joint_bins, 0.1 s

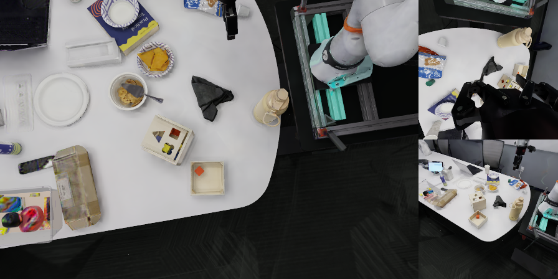R joints -1 -22 -19 -146 9 118 -24, 373 -80 371, -5 29 -96, 0 96 29, 88. Camera 484 305 1135, -1 -9 -100, -99 14 0

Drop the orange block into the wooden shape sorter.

130 126 134 124 130 134 140 241
